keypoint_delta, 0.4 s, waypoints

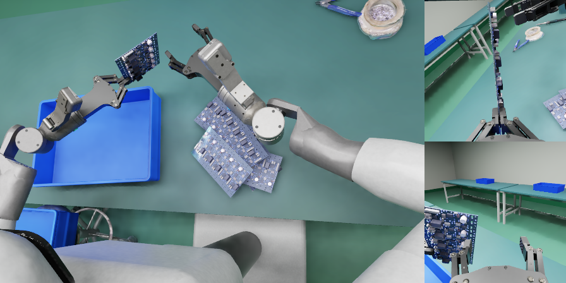R -208 539 344, -66 -8 75, 75 -1 66, 71. L -382 614 316, 75 22 62, 53 35 -77, 2. Camera 852, -25 94 22, 97 26 0

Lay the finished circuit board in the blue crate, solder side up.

R516500495496499497503500503 L454496478483535502494531494
